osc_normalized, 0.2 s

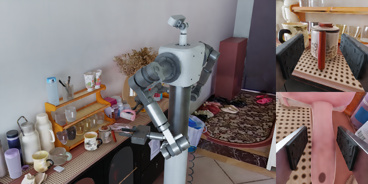R 450 -116 60, 20 81 -55, 97 -11 20, 39. L 282 252 95, 94 34 -1, 34 -94 4, 48. Camera -710 1446 944, 55 -76 -34, -81 -59 0

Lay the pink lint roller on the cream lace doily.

[-0.024, -0.079, 0.004, 0.001, 0.000, -0.045, 0.74, 0.000, 0.000, 0.000, 0.000, 0.000, 0.000, -0.04]
